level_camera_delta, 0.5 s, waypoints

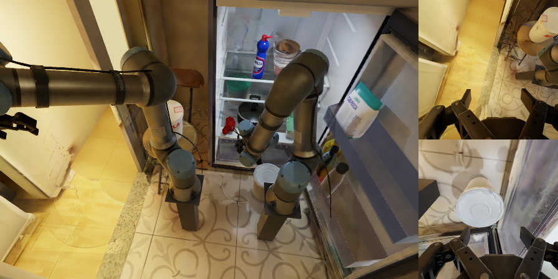R 296 1113 804, 40 91 8, 1 -9 100, 88. L -565 536 470, 0 95 33, 99 -4 13, 88. Camera 1384, 0 77 64, 100 0 0

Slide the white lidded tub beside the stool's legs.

R665614515475451535500 L500500500500500500500
